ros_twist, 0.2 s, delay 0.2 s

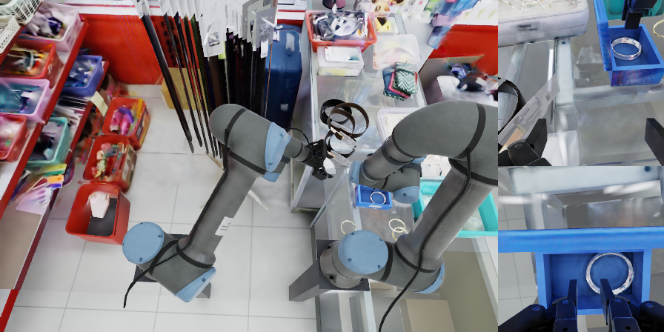R 339 -518 104, 5 0 -100, -7 -100 0, 22. L 424 -334 104, -4 -81 -58, -99 9 -6, 87. Camera -192 6 1241, 47 1 -88, 4 -100 0

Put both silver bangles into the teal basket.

right_twist: {linear: {x: -0.006, y: -0.003, z: -0.014}, angular: {x: 0.01, y: 0.03, z: 0.00}}
right_gripper: {position: 0.023}
left_twist: {linear: {x: -0.004, y: 0.012, z: 0.004}, angular: {x: 0.00, y: 0.00, z: 0.00}}
left_gripper: {position: 0.087}
